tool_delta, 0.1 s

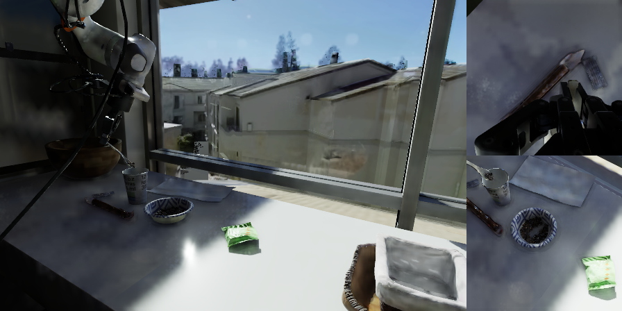R -416 169 882, -41 91 -9, -18 2 98, 10. Camera 395, 0 23 97, 100 -2 0

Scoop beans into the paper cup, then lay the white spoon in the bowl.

R489516489499525499490
